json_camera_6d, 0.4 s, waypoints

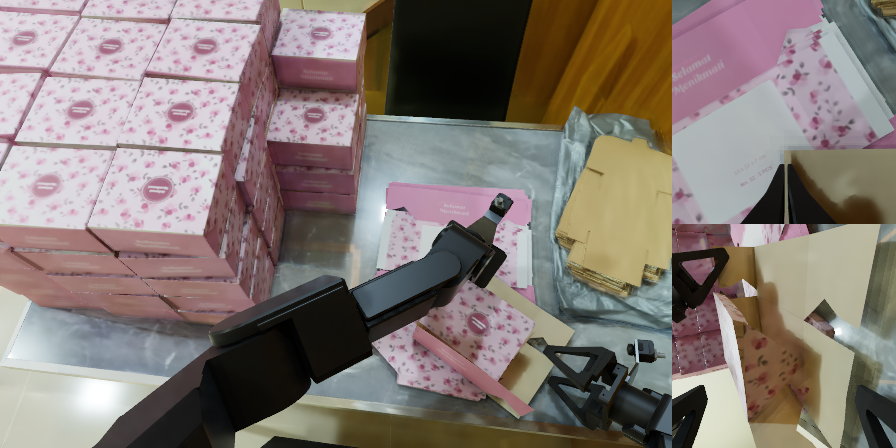R 338 223 730, -67 -30 67, 36 66 66, 98. L 238 53 822, 37 8 93, 76 55 -35, 2. Camera 834, -6 -47 -88
{"right": {"position": [0.338, 0.223, 0.730], "rotation": [0.645, -0.687, 0.334, 0.362, 0.660, 0.658], "gripper": 0.098}, "left": {"position": [0.238, 0.053, 0.822], "rotation": [0.536, -0.832, -0.145, 0.758, 0.550, -0.351], "gripper": 0.002}}

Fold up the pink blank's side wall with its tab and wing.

{"right": {"position": [0.349, 0.224, 0.739], "rotation": [0.651, -0.685, 0.326, 0.363, 0.658, 0.660], "gripper": 0.100}, "left": {"position": [0.238, 0.053, 0.822], "rotation": [0.536, -0.832, -0.144, 0.759, 0.549, -0.350], "gripper": 0.000}}
